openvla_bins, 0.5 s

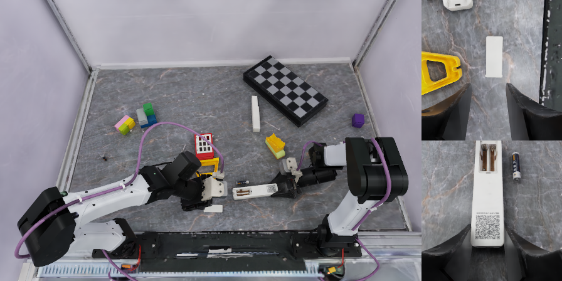R 206 162 979, -91 28 30, -10 -86 50, 36. L -23 187 918, 64 37 67, -1 88 -48, 39. Camera 955, -3 -49 -87

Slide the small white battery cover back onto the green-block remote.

127 128 128 128 128 128 28 128 128 128 128 127 128 123
